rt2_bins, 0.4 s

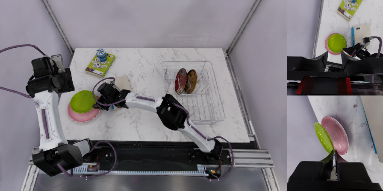R 261 309 76, 32 68 -66, -27 -60 -75, 3. L 261 393 261, 64 14 -75, 21 -98 0, 49. Camera -172 16 928, 51 2 -86, 1 -100 -2

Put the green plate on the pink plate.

0 119 128 103 111 133 129 255 128 128 128 128 128 128 106
